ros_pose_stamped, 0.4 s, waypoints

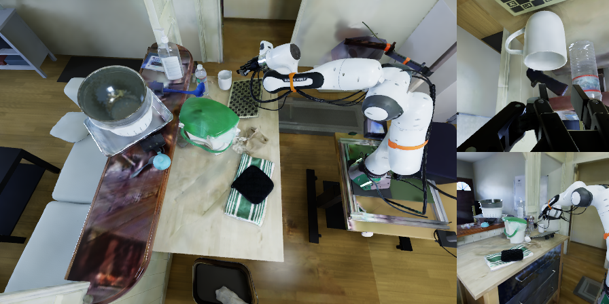R 741 -404 193, 67 -36 -65, 47 88 -1, 32. Camera 706 513 1014, 5 -45 -89, -99 -11 0
pose: {position: {x: 0.7408, y: -0.4036, z: 0.1925}, orientation: {x: 0.218, y: 0.883, z: -0.104, w: 0.403}}
gripper: {position: 0.0319}

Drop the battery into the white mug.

pose: {position: {x: 0.7325, y: -0.4009, z: 0.1930}, orientation: {x: 0.228, y: 0.885, z: -0.098, w: 0.394}}
gripper: {position: 0.0316}
